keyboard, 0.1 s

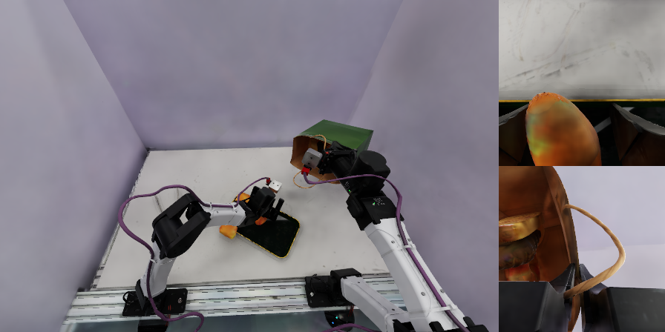R 270 437 464, -24 8 97, 15 -98 12, 8. L 78 792 439, 40 63 67, 86 1 -51, 86. Camera 819, 0 76 65, 100 0 0

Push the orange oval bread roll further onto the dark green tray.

R> x8
